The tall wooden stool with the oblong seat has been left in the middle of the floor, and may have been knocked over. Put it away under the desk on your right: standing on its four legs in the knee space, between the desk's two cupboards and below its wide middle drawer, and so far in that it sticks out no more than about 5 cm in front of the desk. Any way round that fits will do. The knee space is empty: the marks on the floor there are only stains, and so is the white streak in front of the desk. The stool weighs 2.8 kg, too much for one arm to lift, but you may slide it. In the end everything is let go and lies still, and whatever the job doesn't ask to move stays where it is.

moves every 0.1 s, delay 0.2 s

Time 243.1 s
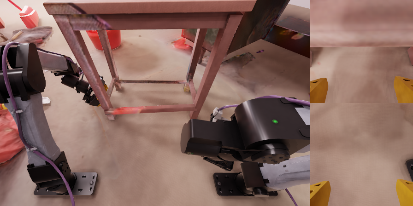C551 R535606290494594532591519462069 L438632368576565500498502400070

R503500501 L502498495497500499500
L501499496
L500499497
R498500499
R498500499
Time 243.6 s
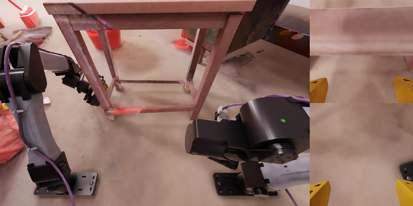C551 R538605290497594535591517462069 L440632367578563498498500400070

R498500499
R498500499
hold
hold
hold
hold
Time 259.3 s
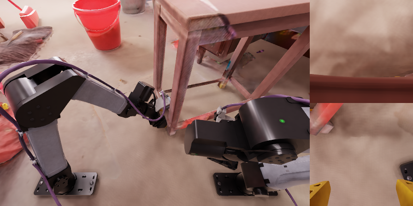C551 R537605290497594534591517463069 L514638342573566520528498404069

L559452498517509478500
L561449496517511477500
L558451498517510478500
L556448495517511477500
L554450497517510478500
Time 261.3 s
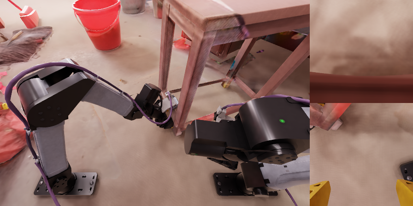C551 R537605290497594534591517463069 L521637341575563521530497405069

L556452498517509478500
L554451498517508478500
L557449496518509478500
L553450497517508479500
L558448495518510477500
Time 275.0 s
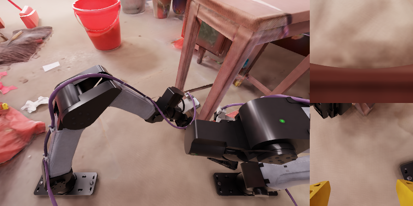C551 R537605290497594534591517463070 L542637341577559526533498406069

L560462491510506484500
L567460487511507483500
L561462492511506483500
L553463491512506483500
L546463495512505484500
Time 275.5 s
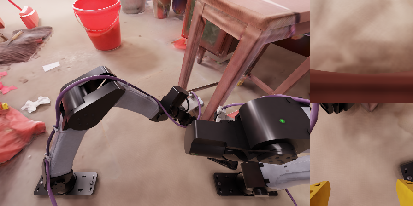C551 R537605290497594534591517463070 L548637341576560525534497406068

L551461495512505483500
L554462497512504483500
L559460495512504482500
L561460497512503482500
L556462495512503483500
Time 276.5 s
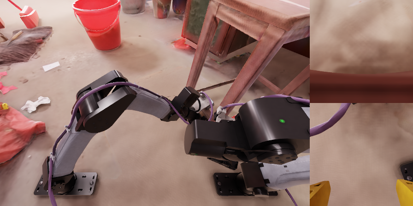C551 R537605290497594534591517463070 L558637342576559526536496407069

L542463494512504484500
L543462492512504484500
L541462494512504484500
L541460491513504483500
L539462493512504483500
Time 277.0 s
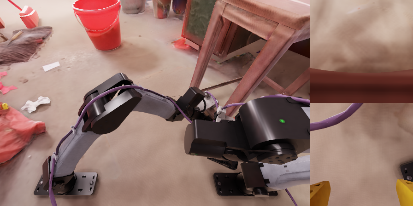C551 R537605290497594534591517463070 L562637343576559527536496407069

L500500500500500500500
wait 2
L500498498
L500497498
L500497498
L500498498
L500498498
L500498498
L500497498
L500498498
L500498498
L500498498
L500498498
L500498498
L500498498
L500498498
L500498498
L500498498
L501498499
L501498499
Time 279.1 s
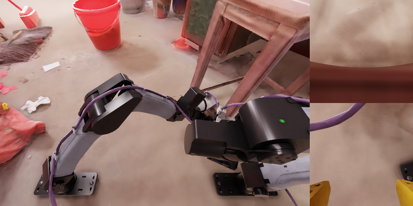C551 R537605290497594534591517463070 L562637342576559528537496407069

L501498499
L501498499
R503500505501502499500 L490498498500500500500
R506500509503505498500 L480498496499501501500
R509500515505507496500 L468494494498501501500
R512500519508510494500 L464486497499501500500
R515500522510511493500 L462477504500500499500
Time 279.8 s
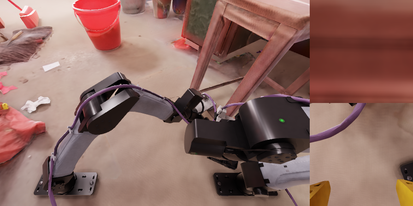C551 R537605291497594535591517462070 L557639339574562526536495407069

R516500524510511493500 L462471511501498498500
R517501525511512492500 L462467516503497497500
R518502525511512492500 L461465519503495496500
R516505525511511491500 L461464518504495496500
R515507526511511492500 L462464516504496496500
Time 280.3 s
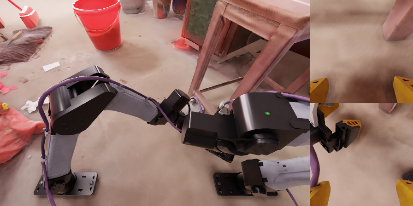C551 R540606297506591542587516453070 L542636331573566518531492405069

R511508527511511492500 L462465515504496497500
R506510529511510494500 L461466515504496497500
R502512531511510495500 L461467514503496497500
R501513532512510495500 L461469512503496497500
R499516533512509495500 L460470511503496497500
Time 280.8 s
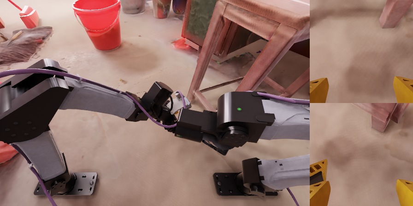C551 R544609306521585548581513442070 L525624329574565518531492405069

R498517534512509495500 L459471509503496498500
R498518535512509496500 L460472509503496498500
R498519537513509496500 L459473508503496498500
R499521538513509495500 L458475506503496498500
R499522539513510495500 L458476505503496498500
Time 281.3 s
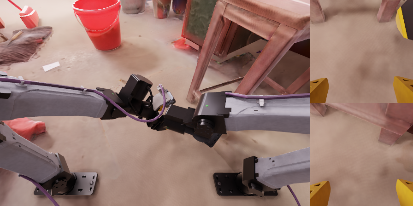C551 R543616316531580551575512435070 L511615327575563519531492405069

R502522542514510494500 L458477503503496498500
R505521544514510495500 L459477502503496498500
R506517543515509495500 L461480502503496498500
R504510534512506496500 L472486504502496499500
R505504530511504496500 L477490505502496499500
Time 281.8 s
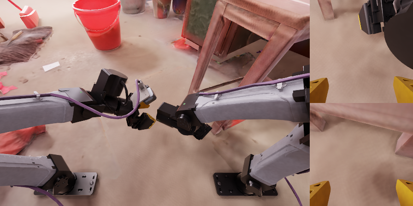C551 R544628330545571554566514426070 L494606323577560522532494405069

R507500528510504496500 L480492505501496500500
R509499528509504495500 L480492507502495500500
R508499525508503494500 L482489508503495499500
R506497522507502495500 L485490509503496499500
R504496519507501495500 L487492510502496499500
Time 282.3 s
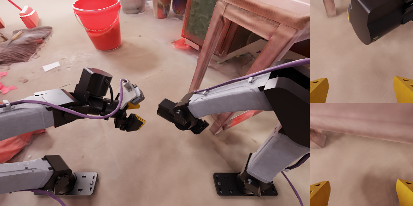C551 R547631337550567555561517423070 L488603321577559522532494405069

R505496518506501495500 L488493510502495499500
R505497517505501495500 L489492510502495499500
R506498517505501495500 L488492510503495499500
R505497516505501495500 L489491511503495499500
R504497513505501496500 L491493512503495499500
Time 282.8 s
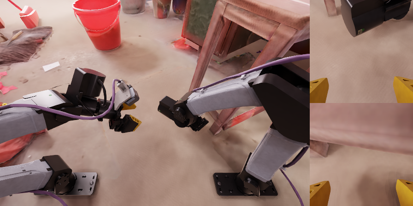C551 R548632341553564556560519422070 L485602319578559522532494405069

R502496511504500496500 L493494513502495499500
R502495509504500496500 L494495514502495499500
R502495509503500496500 L495494514502495499500
R503495508503500496500 L495494514502495499500
R503496508503500496500 L495494514502495499500
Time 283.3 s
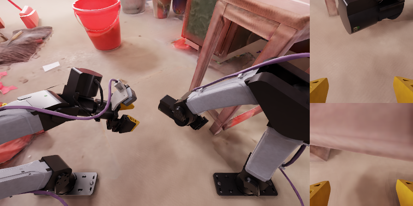C551 R549632343554563557559520422070 L483602319578559522532494405069

R503497506503500497500 L497494512502496499500
R501498504 L499494509502498499500
R500498503 L501494506
L501494506
L502494505
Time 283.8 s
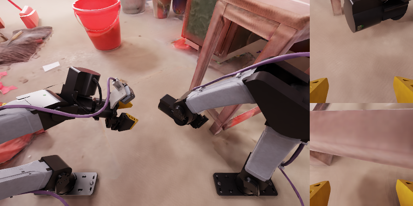C551 R549632345556559558560520423070 L482602321577559525535494407069

L502494504
L502495504
L502496503
L502498502
L501498501
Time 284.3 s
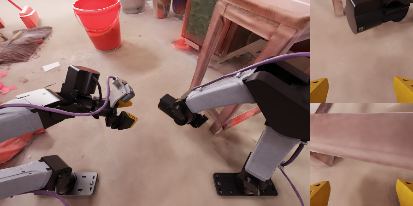C551 R549631345556559559560520423070 L482601322577558526535494407069

L501498501
hold
hold
hold
hold
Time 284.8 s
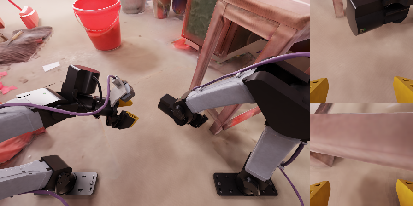C551 R549631345556559559560520423070 L482600322577558526535495407069

R505501500
R510501502
R516502503
R519503502
R518501502500499499500
R514496504502500499500
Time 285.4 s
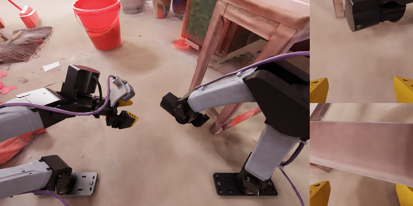C551 R553633347557559557559518421070 L482600322578557526535495407069

R513494505504501498500
R515494505504502497500
R521494506504503495500
R525494506504504493500
R528493505504504491500
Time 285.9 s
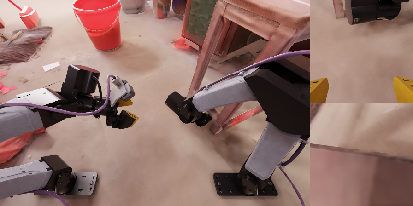C551 R556634349558559557558519421070 L482600322578557526535495407069

R530492504504505490500
R535491500502506490500
R540491496500507490500
R546492493498507490500
R549492489497507490500
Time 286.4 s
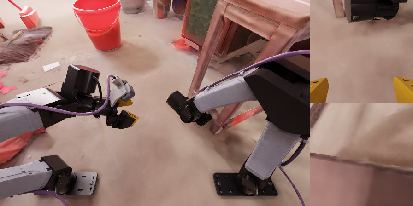C551 R558634351558556559558522421070 L482600322578557526535495407069

R559491488496509490500
R561492485495509491500
R570490483494511490500
R571490480494510492500
R560493481492509491500
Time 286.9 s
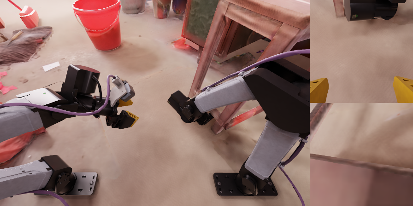C551 R561634351560554559558522421070 L482600322578557526535495407069

R552487486497508491500
R554488485497507493500
R553488486497508492500
R550487490499509491500
R549487491500508491500
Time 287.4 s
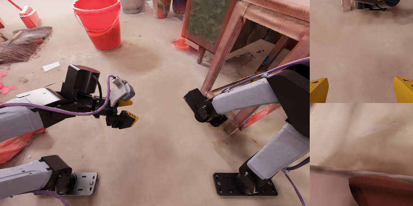C551 R576635348562559552555515417071 L482600322578557526535495407069

R548485493501509491500
R547483493501509491500
R545481493501509491500
R554480494502511491500
R555480495502510492500
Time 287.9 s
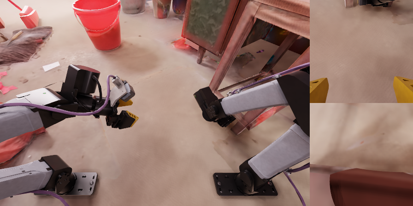C551 R582635347564559549554511416071 L482600322578557526535495407069

R547477495503510492500
R549475497504510491500
R560472499505513492500
R564473500506512493500
R500500500500500500500
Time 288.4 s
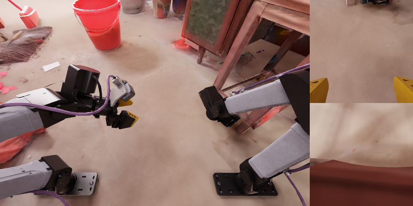C551 R588636347566560545553506415071 L482600322577557526535495407069

R500500500500500500500
R489502499
R489501497
R493500497
R494499498
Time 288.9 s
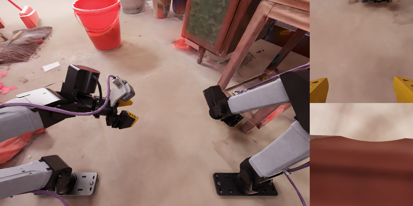C551 R591636347568559544553503415071 L482600322577557526535495407069

R497498499
R498498499
R498498500
R501495500501503501500
R505493501501506502500
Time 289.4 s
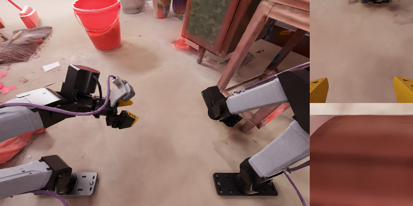C551 R590637347568559543552503415071 L482600322577557526535495407069

R509492502500507502500
R512492502499508503500
R516495500498509503500
R517494500498509503500
R521492501499511502500
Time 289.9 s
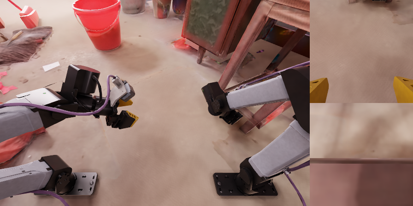C551 R590635348568562540547505412071 L482600322577557526535495407069

R525489503500513501500
R528487504502512499500
R530485504505510497500
R534481505508510496500
R536481506508509496500
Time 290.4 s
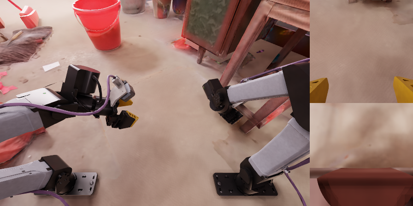C551 R590636348565568533544500410071 L482600322577557526535495407069

R538479506509509495500
R540477507511509494500
R541476508513509494500
R541474508514508493500
R541474509514508493500
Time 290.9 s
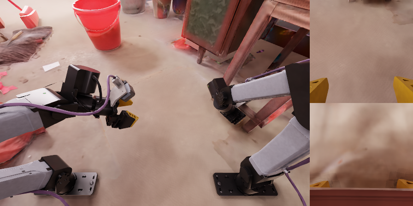C551 R594637347563572530545497411071 L482600322577557526535495407069

R540474509515508493500
R546472511517509493500
R544471511516507493500
R555469513519509493500
R557471512518508494500
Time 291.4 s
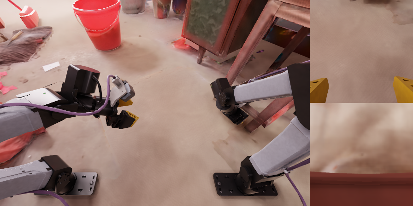C551 R596637347564571529546495411071 L482600322577557526535495407069

R558469513519507493500
R559471512518506494500
R563469514520506494500
R568470511520507495500
R549473514518506493500
